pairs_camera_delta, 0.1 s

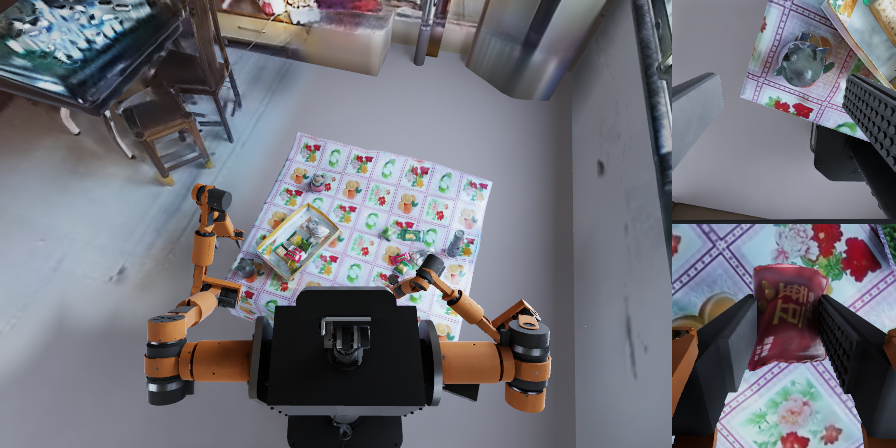R 195 247 1404, -14 24 96, 86 -46 24, 35. L -378 77 1353, 1 51 86, 100 -1 -1, 72. Camera 1418, -2 -49 -87

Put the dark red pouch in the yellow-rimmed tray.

R: position x=-5 y=-2 z=+1 rotation rx=+0.0 ry=-0.3 rz=+0.2 grip=-3
